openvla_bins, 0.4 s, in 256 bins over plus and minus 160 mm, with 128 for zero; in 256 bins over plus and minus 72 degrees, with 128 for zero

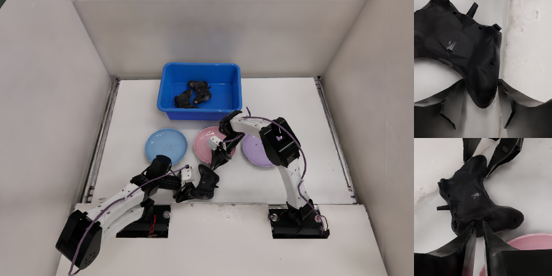R 24 123 958, -65 75 -9, -71 -57 42, 8. L -59 221 942, 88 24 40, 9 75 -66, 46. Camera 967, -1 -49 -87

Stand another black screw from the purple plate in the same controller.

191 93 149 167 155 106 47 128 128 128 128 128 128 116
